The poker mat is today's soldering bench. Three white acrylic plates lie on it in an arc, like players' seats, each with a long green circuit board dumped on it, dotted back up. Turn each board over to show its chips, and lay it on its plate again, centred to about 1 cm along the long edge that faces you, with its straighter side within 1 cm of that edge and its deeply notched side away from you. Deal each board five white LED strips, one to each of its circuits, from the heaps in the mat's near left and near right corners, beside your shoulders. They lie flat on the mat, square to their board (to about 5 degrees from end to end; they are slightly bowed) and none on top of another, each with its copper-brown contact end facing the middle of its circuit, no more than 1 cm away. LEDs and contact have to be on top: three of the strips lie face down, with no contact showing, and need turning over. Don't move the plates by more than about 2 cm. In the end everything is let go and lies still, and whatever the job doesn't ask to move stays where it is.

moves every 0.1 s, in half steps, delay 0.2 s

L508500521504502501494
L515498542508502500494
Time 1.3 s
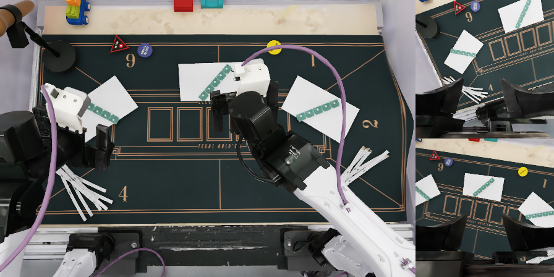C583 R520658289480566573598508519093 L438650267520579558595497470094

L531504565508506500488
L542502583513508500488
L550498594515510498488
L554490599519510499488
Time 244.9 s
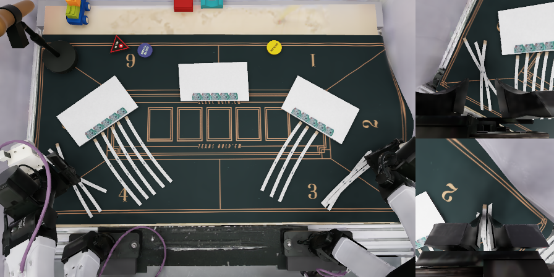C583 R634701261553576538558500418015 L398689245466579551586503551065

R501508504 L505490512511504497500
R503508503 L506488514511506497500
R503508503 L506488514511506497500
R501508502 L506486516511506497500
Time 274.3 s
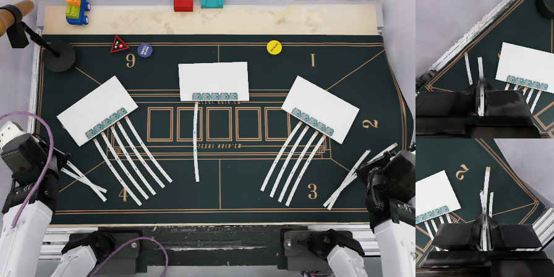C583 R619689253552574543562502422008 L394690260451576543565499576009

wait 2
R490502505499502502500
R480504511499504504500
R455504524498502506500
R437502536498498506500
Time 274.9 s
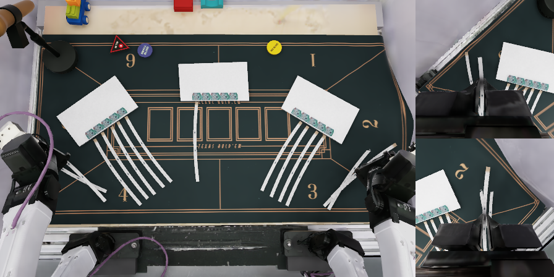C583 R619690253552574542562502421008 L394690260451576543565499576009

R440500533
R439502530499498502500
R438504526499500502500
R431504530499496502500
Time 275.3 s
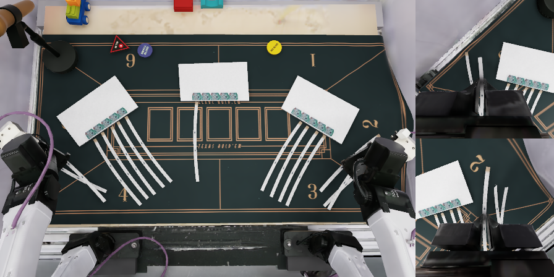C583 R609691259547576544566502425008 L394690260451576543565499576009

R425504528500496500500
R424502524500496500500
R425504520501496498500
R425504514501496498500
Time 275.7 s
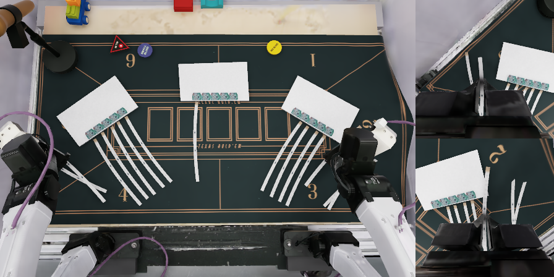C583 R596691265543577546571502430008 L394690260451576543565499576009

R424506509501494496500
R423506507501494496500
R424506503502494494500
R425506501504494495500
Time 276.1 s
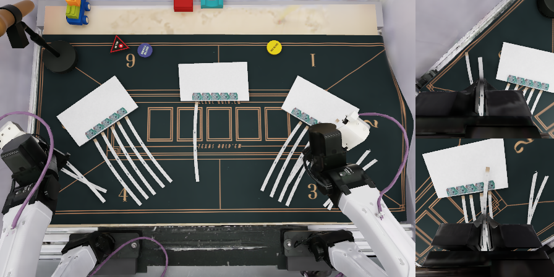C583 R583692268540577549576502435008 L394690260451576543565499576009

R424506496504492493500
R454504495504498495500
R457506496506498495500
R465508498506498495500
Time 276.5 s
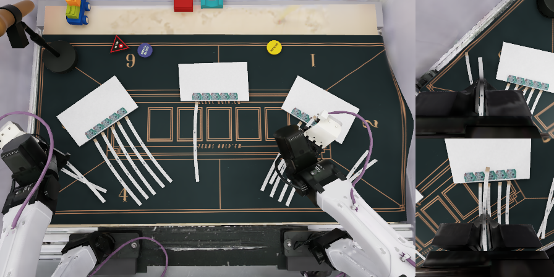C583 R567694269536576554582502442008 L394690260451576543565499576009

R457510498506494495500
R458508500506492495500
R471512506505496497500
R483514510505498497500
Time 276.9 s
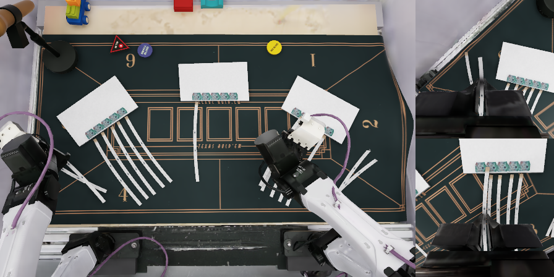C583 R559696268534576556584502446008 L394690260451576543565499576009

R491516510505498497500
R493516508
R496510507
R504514501501498496500
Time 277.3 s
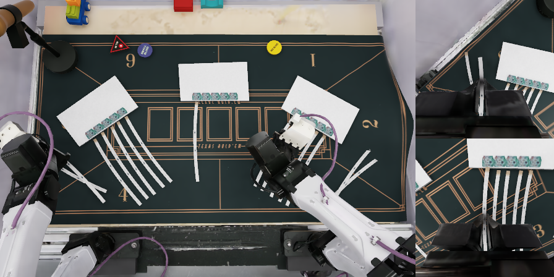C583 R555698268533575557586502448008 L394690260451576543565499576009

R511516497
R516518494498500493500
R517520490496500493500
R520520487495500490500
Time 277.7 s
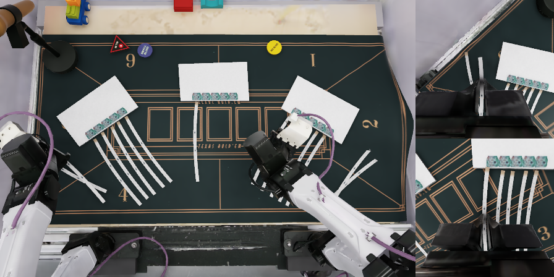C583 R554699270531575559586504449008 L394690260451576543565499576009

R520516487496500493500
R520512489496500493500
R520512489496500493500
R520512487496500493500
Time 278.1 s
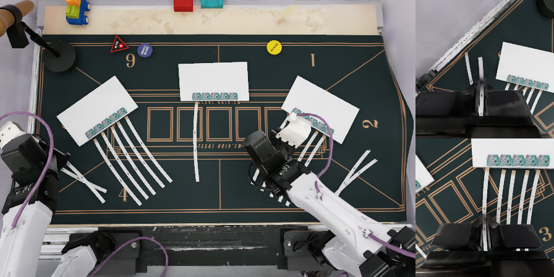C583 R554700270532575558586504449008 L394690260451576543565499576009

R520512487496500493500
R517510490498500493500
R509504496
hold
hold
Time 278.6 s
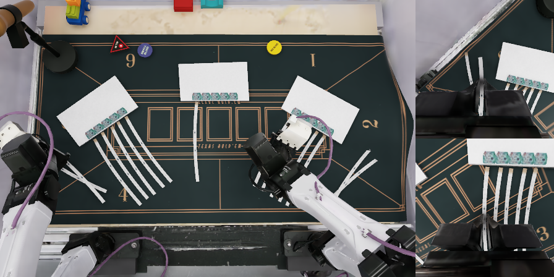C583 R555702268533575557586501449008 L394690260451576543565499576009

hold
hold
hold
R501500498498500499514 L512496516508498494500
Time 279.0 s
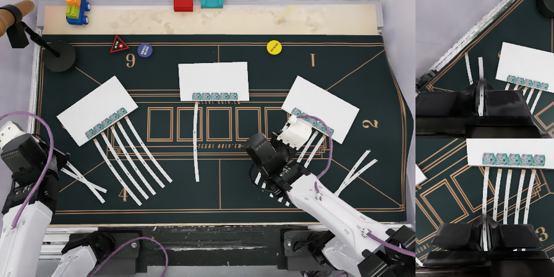C583 R556701268534574558586500449008 L394690260451576543565499576009

R501500498498500499513 L522492531518498489500
R500500500500500500510 L543488552526500481500
L556482566535502475500
L553482561532502476500
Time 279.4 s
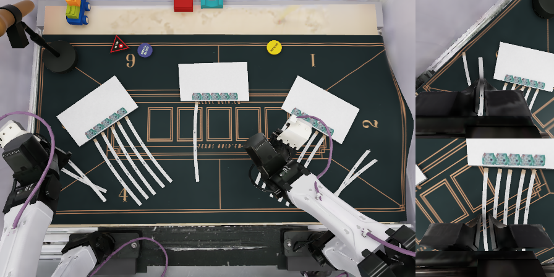C583 R556701268534574558586500449021 L396690262453575546566495575009

R499498502 L559480563533502472500
R497494503501500502500 L563480562532502470500
R497492503 L564480560529504471500
R491484510505500506500 L569480558528506469500
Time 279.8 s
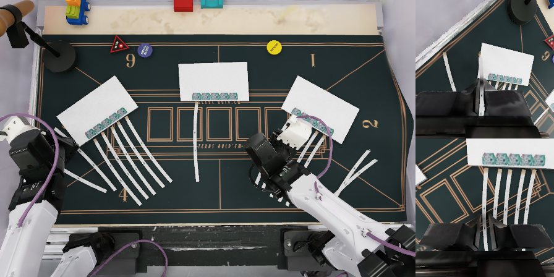C583 R556701268534574558586500449021 L404687271462572558567478571009

R485476514508500509500 L573478557527506466500
R482472518510500509500 L568480551524506467500
R472462525514500517500 L575478549522506467500
R461450532518500524500 L578474548523508465500
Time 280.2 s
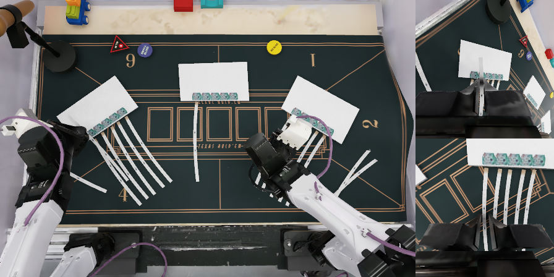C583 R556701268534574558586500449021 L413684277472568568566462565009

R456444535519502526500 L574474545520508466500
R443442538520502537500 L577472541521508464500
R433444537520502545500 L582470541519510462500
R432450534519502547500 L577470535518510466500
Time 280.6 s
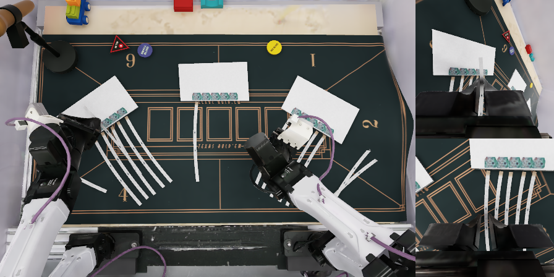C583 R554699270532573560586504449021 L425681284487563576562445556009

R426452531520502554525 L582468532517512463500
R423452528519500556525 L583464529516512461500
R429456523515500554517 L580468526513512462500
R430456517513500554500 L584466520511514462500
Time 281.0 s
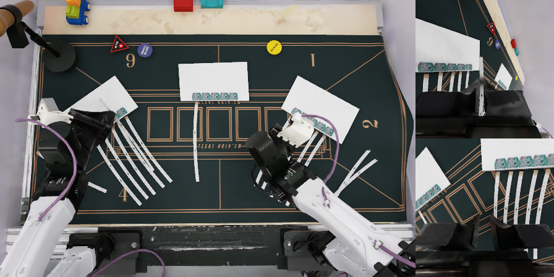C583 R549695273522573564584520449036 L437677288501558582556432547009

R432460511511498555500 L587462517511514462500
R438464507510498551500 L581462515509514463500
R436458504511498553500 L583460510509516461500
R436452506511496553500 L583458508507516460500
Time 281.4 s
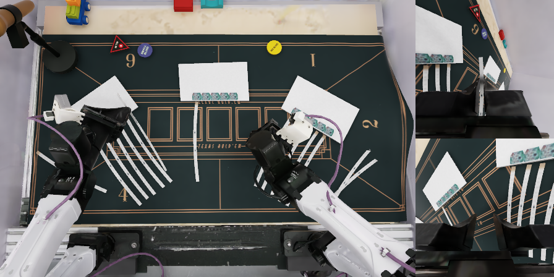C583 R541692275509573568578537450045 L449673289516552584547421540009

R438452507512496551500 L579458507507516462500
R434446506511494553500 L584458499505518462500
R434442504511494555500 L585456496503520461500
R437442502510494553500 L578458496502518463500
